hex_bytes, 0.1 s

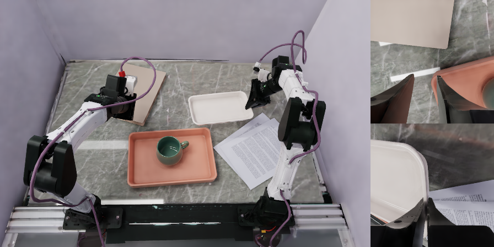R 281 862 624, -49 84 24, 87 46 15, 6. L -210 833 556, 10 81 58, 98 1 -19, 35. Camera 966, 2 85 52, 100 -2 0

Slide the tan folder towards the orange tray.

800800800800800800FFF84577684979483C815962
